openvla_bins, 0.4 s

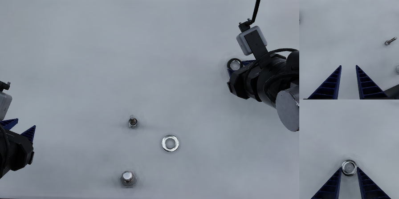R 189 -70 923, -31 -30 90, 87 -47 14, 36. L -230 47 783, 23 -35 91, 93 35 -10, 34. Camera 893, 0 -28 -96

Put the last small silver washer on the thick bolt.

118 136 114 127 127 125 0 128 128 128 128 128 128 85
